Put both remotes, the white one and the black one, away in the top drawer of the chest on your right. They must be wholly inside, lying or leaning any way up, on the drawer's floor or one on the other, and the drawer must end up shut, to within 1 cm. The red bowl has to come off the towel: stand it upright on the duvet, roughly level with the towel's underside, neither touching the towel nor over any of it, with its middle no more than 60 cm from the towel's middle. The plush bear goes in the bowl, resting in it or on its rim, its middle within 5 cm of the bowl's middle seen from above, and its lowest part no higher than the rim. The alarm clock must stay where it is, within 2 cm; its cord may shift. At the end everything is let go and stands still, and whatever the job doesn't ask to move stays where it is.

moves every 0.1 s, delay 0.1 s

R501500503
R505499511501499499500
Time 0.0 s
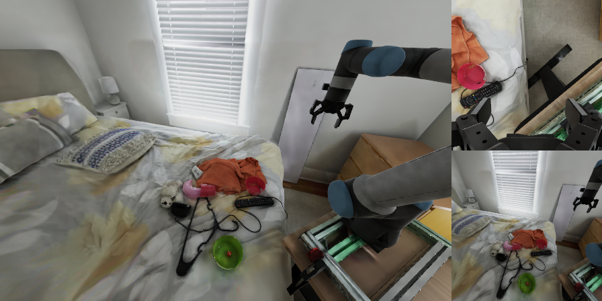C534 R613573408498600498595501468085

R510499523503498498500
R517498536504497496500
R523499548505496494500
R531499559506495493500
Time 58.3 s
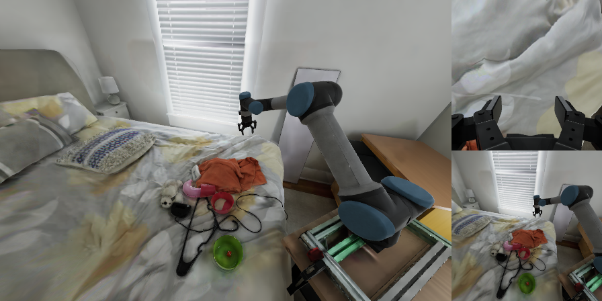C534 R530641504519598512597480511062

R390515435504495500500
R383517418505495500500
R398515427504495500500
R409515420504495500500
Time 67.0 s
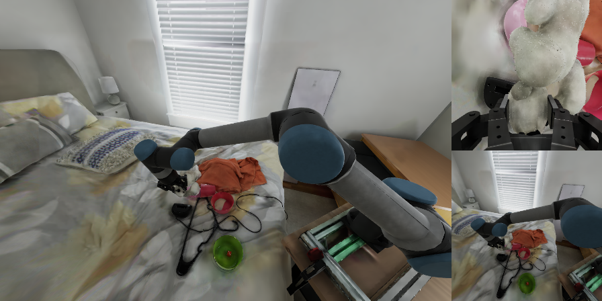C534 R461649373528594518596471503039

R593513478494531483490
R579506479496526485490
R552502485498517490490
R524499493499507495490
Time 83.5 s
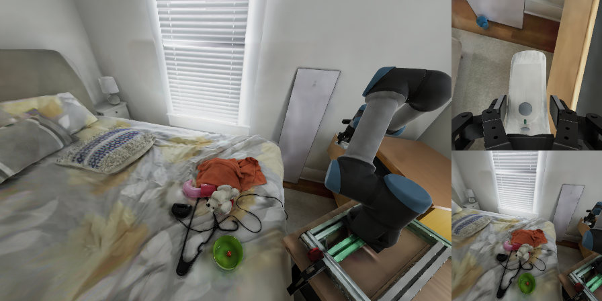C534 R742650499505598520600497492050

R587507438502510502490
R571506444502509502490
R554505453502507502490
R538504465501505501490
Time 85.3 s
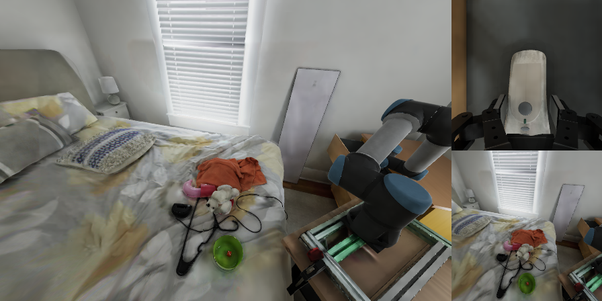C534 R776703472505598521598500478050

R501498502
R501498501
R501498501
R501498501
R501498501
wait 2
R501505501
R500511501
R500514500
R499511500
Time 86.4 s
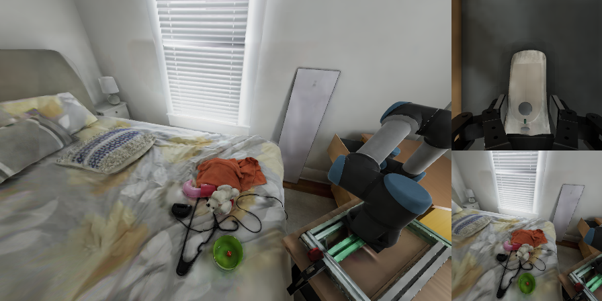C534 R776705473505597522598500478050

R499509500
R499508500
R499507499
R499506499500501501516
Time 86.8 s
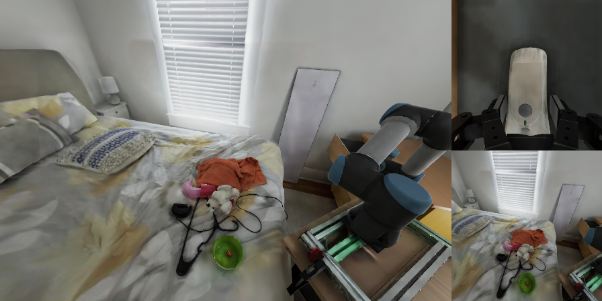C534 R776707473505597522598500478050

R498505499500501501516
R498505499500500501516
R498504498500500500512
R498504498
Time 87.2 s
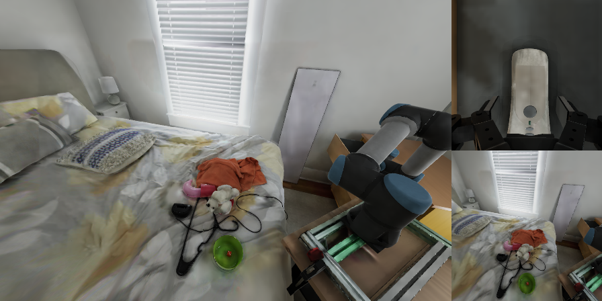C534 R776707473505597522597500478066

R499503499
hold
hold
hold
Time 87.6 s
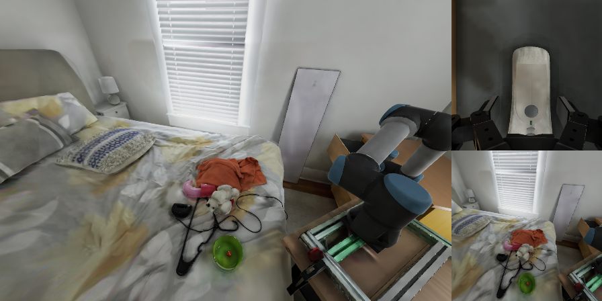C534 R776708473505597522597500477066

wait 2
R500477500
R500454500
R500435500499500499500
R499434501498500498500
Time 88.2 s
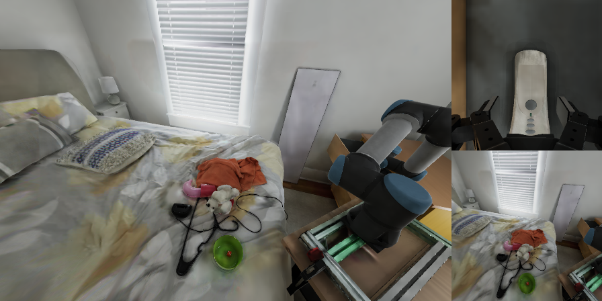C534 R776696473505597522597500477066

R497434503495501493500
R494436506493501490500
R488440511490502486519
R482444516489502485519
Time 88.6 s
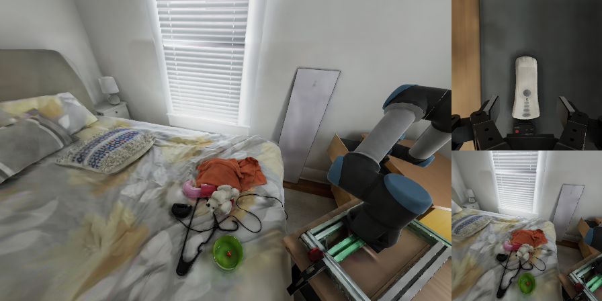C534 R774676474514598515597490477067

R474452522488502483518
R469459525488502483506
R478476517492501489500
R491487508497501495500
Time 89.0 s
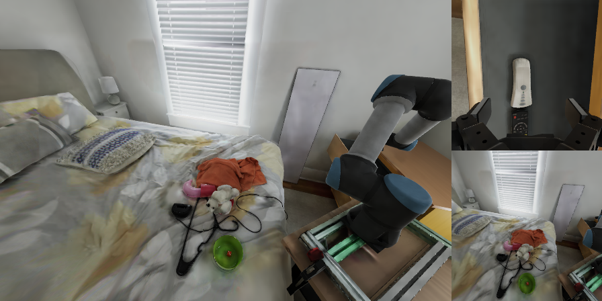C534 R765661481534594500592467477085

R501495501
R501495501
R501495501
R501496501
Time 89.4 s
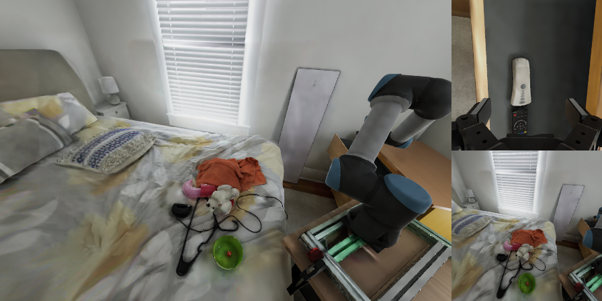C534 R764659482536593499591465477085

R501497501
R500498501
hold
hold
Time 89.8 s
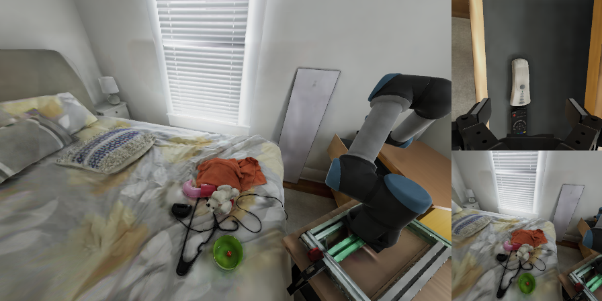C534 R764658482536593499591465477085

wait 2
R496503503498500498500
R492506506496500496500
R489509508495500494500
R492509506496501496500
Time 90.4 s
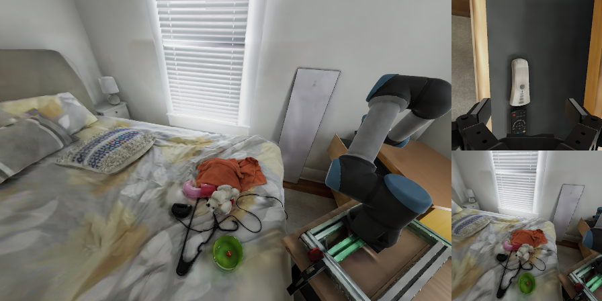C534 R763659483539592496590461478085

R492510506496501496500
R491510507496501496500
R488512508495500494500
R491510506496501495500
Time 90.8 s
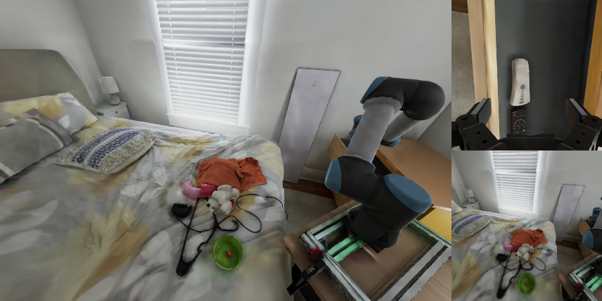C534 R759662486545589491586454480085

R495514503497500495500
R499517500498500495500
R499521499498500495500
R499521499498500495500
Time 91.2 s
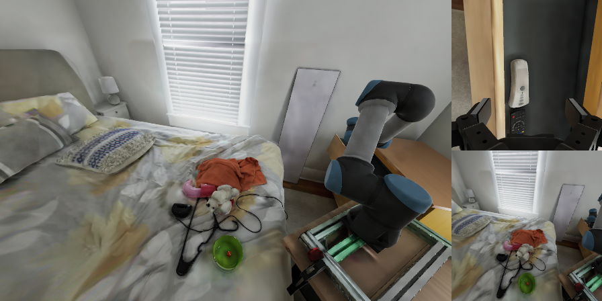C534 R758665487551585489583448481085

R499517499498500496500
R502511499
R504506498
R506504498
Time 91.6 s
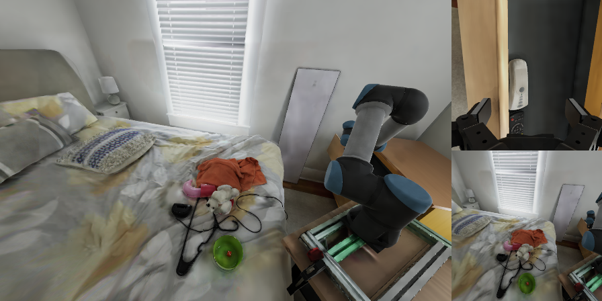C534 R759669487555583487581444481085

R507504497500500499500
R510504497
R514504496499500498500
R517504494499500498500
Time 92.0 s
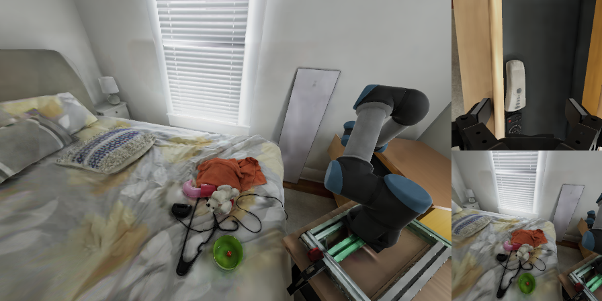C534 R761669486556582488580443481085

R518504494499500497500
R517504494
R517504494499500498500
R515504494499500498500
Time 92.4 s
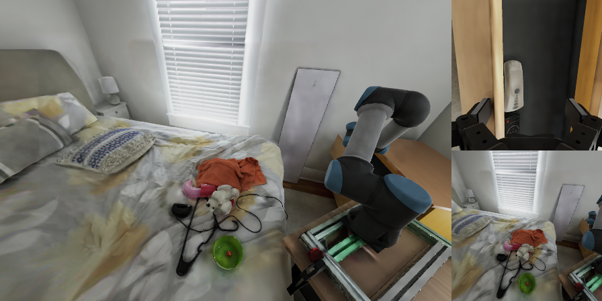C534 R768669485558580487578440482085

R515504494499500497500
R516504494
R518504494498501498500
R518504494498501498500
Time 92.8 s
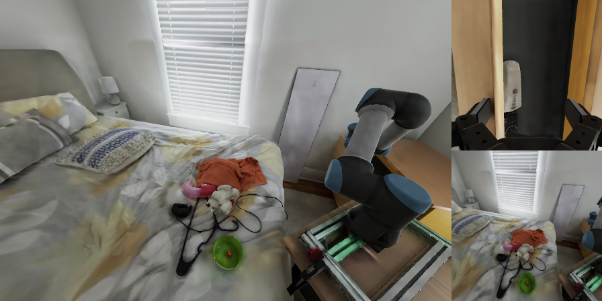C534 R773669484561578487576438482085

R518504494498500497500
R517504493
R515504494499500498500
R514504494
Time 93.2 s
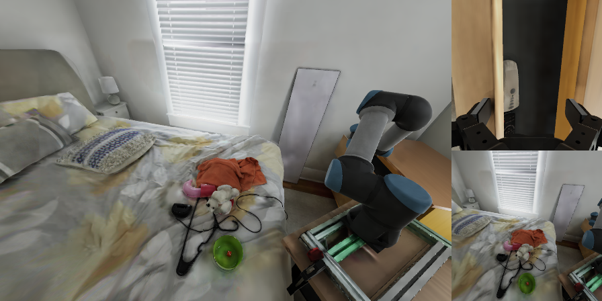C534 R779668482563576486574435483085

R516504494499501498500
R518504494499500498500
R518504494499500497500
R517503494
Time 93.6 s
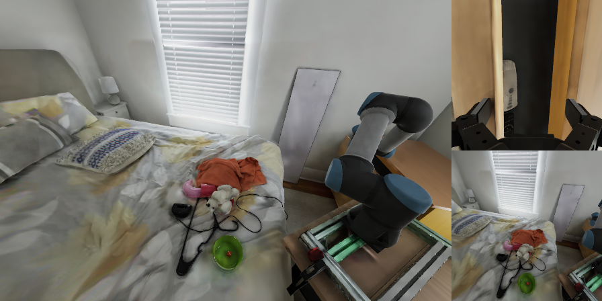C534 R784668481565574485572433483085

R517503493499500497500
R515504494
R515504494
R516504494
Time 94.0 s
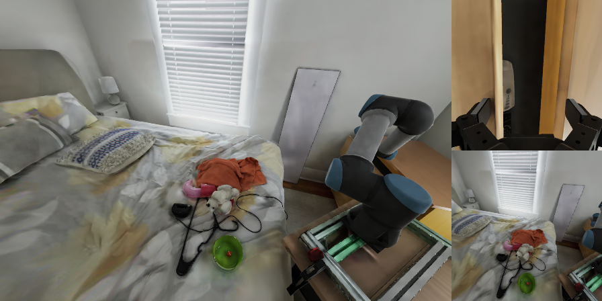C534 R789668480568572485570431484085

R517504494499501499500
R518505494
R517505494
R518504493
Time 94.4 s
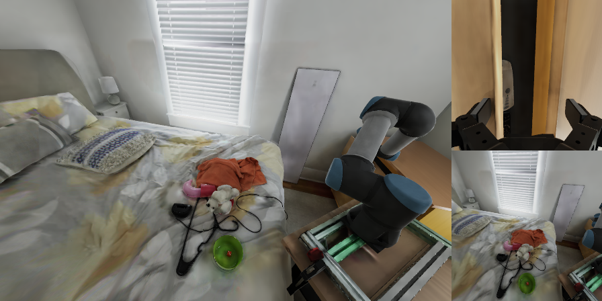C534 R795668479568571484569430484085

R515504494500500499500
R515505494
R515505494
R517505494
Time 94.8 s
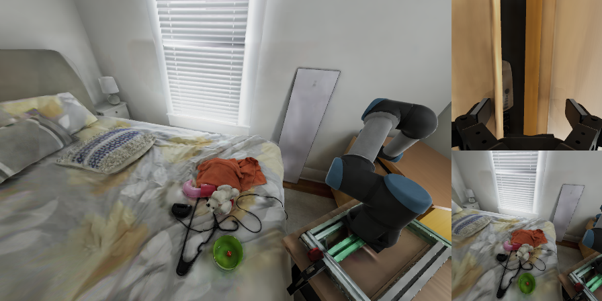C534 R800668477569570485569429484085

R518505494
R517505494
R517505493
R515505494
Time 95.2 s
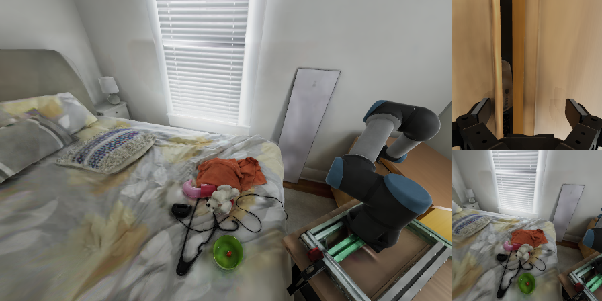C534 R806668476569570485568429483085

R513505495
R509505495
R507505496
R506505496
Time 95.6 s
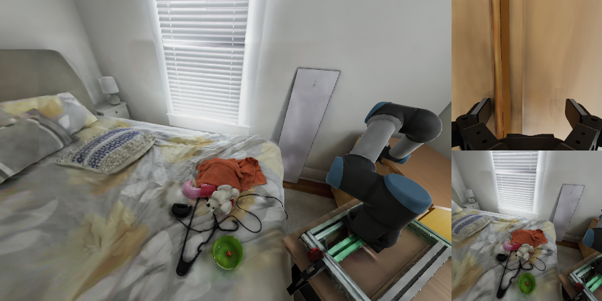C534 R810668475569570485568429484085

R506505497
R505505497
R505505497
R504505496
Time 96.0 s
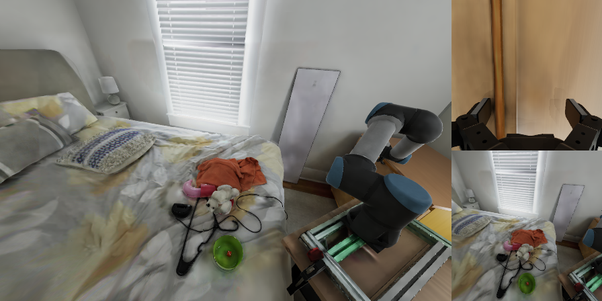C534 R812668475569570485568429483085

R493493499
R481481502
R468465506
R463458508
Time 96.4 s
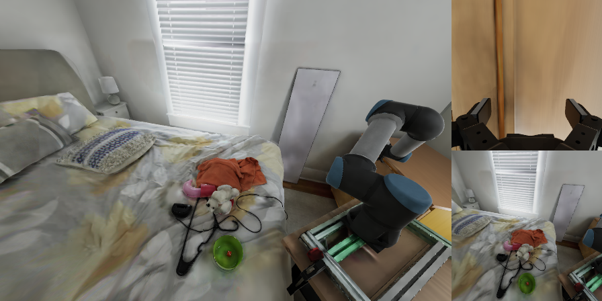C534 R806662476569571484569429484085

R474471506
R489489502
R500502499
R499503499
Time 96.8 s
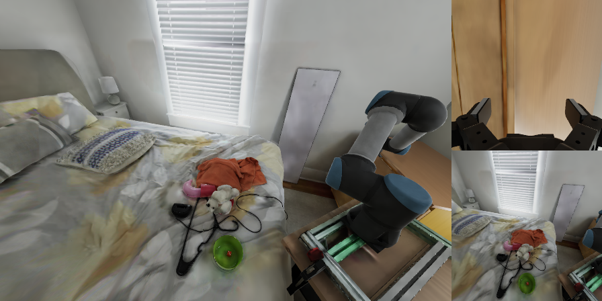C534 R800654477569570484569429484085

R499502499
R500502499
hold
hold
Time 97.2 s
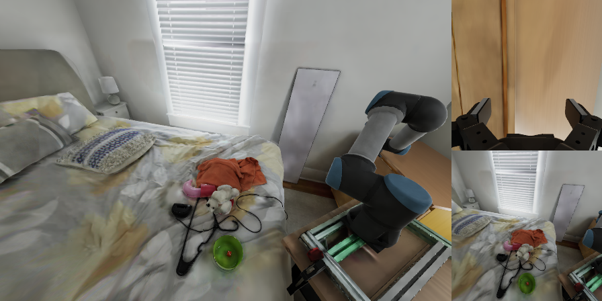C534 R800654477569571484569429484085

hold
hold
hold
hold
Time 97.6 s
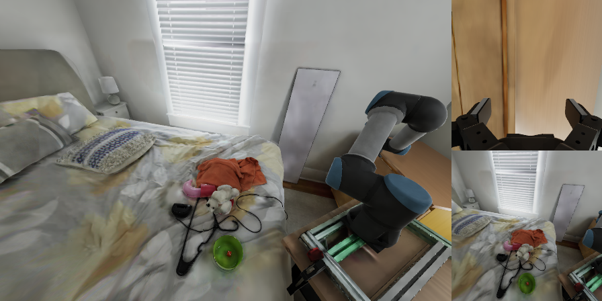C534 R800654477569571484569429484085

hold
hold
hold
hold
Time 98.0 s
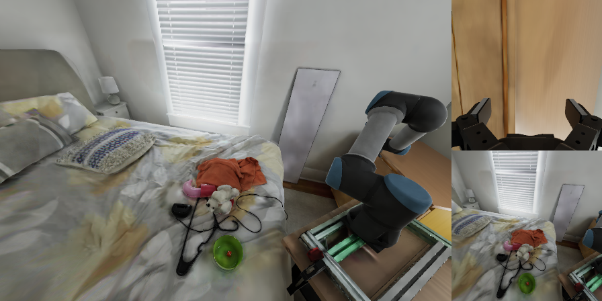C534 R800654477569571484569429484085

done
